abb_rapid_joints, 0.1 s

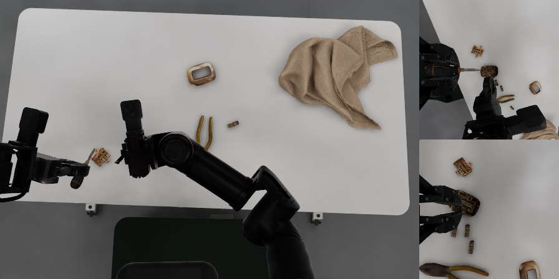R joints -44 -1 58 -80 -111 43 -86, 401 128 54, 24 11 -96, 19 -98 -6, 11. L joints -95 87 -94 -119 136 64 31, 323 252 190, 13 -39 -91, -27 -90 35, 18. Camera 180 -61 1291, 20 0 -98, 2 -100 0
T_ROB_R: MoveAbsJ [-43.9,-0.7,58.1,-79.9,-111.3,42.8,-86.5], vmax, fine, tool0;
T_ROB_R: g_MoveTo 11.1;
T_ROB_L: MoveAbsJ [-94.6,86.6,-94.2,-119.1,136.1,63.6,30.6], vmax, fine, tool0;
T_ROB_L: g_MoveTo 18.2;

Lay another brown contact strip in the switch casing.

T_ROB_R: MoveAbsJ [-47.3,-0.6,66.8,-79.9,-114.7,26.4,-86.2], vmax, fine, tool0;
T_ROB_R: g_MoveTo 0.0;
T_ROB_L: MoveAbsJ [-94.7,86.3,-94.2,-119.3,136.9,63.5,32.5], vmax, fine, tool0;
T_ROB_L: g_MoveTo 0.0;
